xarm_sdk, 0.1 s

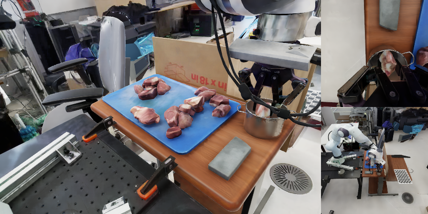R 603 -208 73, -3 0 -100, -6 100 1, 34. Camera 169 -349 358, 52 66 -54, 73 -67 -11
arm.set_servo_cartesian([602.6, -207.8, 73.3, 179.7, -1.5, -176.7])
arm.set_gripper_position(330)

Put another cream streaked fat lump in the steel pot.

arm.set_servo_cartesian([613.6, -209.8, 60.4, 179.8, -0.1, -178.2])
arm.set_gripper_position(0)
